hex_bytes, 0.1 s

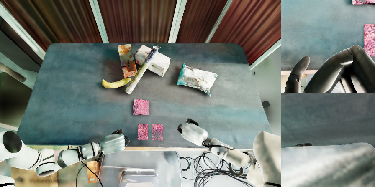R 232 772 168, 13 91 40, -97 3 25, 69, tips -24 83 138, -31 140 144, -30 81 87, -46 85 74, -65 86 72. L -132 775 119, 0 91 41, 100 2 -4, 69, tips 7 83 140, 19 141 147, 23 83 92, 38 90 76, 56 92 67. Camera 854, -2 91 42, 100 2 0

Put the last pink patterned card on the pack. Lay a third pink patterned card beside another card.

8008008008008008003B18008008008008008008008008008008008008008008007FF81E7F97F67FF8013BC800800800800800800800800800800800800800800800
